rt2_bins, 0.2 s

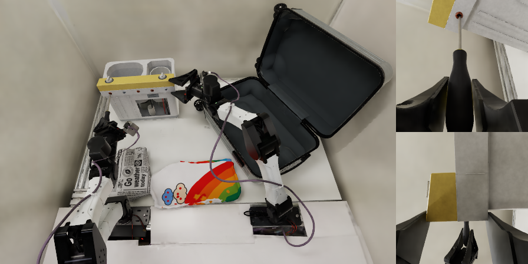R 499 111 251, 57 82 -4, -4 -2 -100, 70. L 322 376 233, 99 11 -3, 2 -43 -90, 27. Camera -174 -17 949, 53 2 -85, 1 -100 -2

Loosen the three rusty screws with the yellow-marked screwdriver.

0 128 128 128 128 128 128 169 129 128 128 128 128 128 255
